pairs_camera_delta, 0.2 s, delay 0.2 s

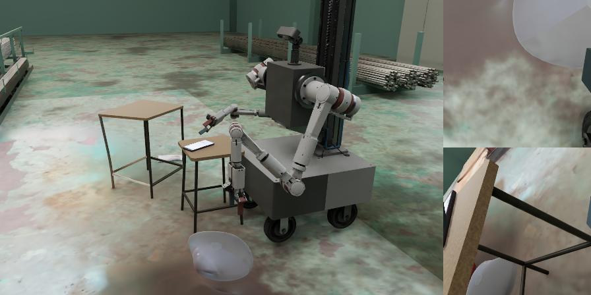R -119 -106 2318, -63 50 -60, -33 52 78, 78. L 57 247 1546, 1 94 33, -35 -31 88, 78. Camera 1142, 0 -94 -34

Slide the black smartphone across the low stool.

R: position x=-16 y=+16 z=-102 rotation rx=+5.7 ry=-31.0 rz=+9.3 | L: position x=+0 y=+0 z=+0
